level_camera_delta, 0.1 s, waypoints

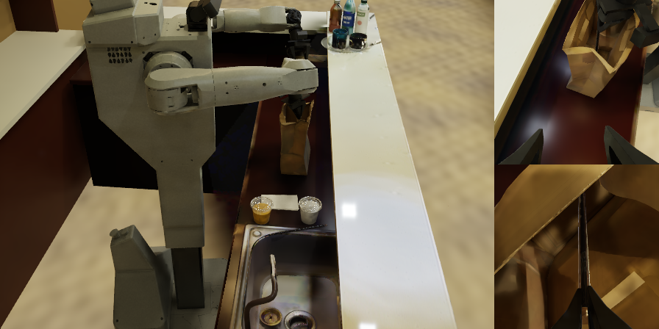R 217 1083 1943, 20 98 -3, 81 -15 57, 5. L 237 948 2193, 13 71 -70, -98 0 -18, 50. Base. Head -6 57. Camera 1495, 0 56 83, 100 0 0

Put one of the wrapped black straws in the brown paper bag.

R504505502500500498495 L500500500500500499499 B499500500
